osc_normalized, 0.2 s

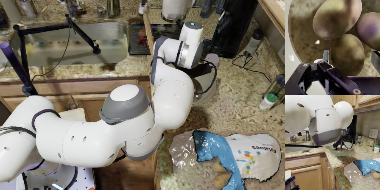R 629 255 36, -1 1 -100, -99 -10 1, 73. Camera 251 -358 863, 17 57 -80, 96 -29 0

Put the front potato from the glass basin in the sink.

[0.000, 0.000, 0.000, 0.000, 0.000, 0.000, -0.67]
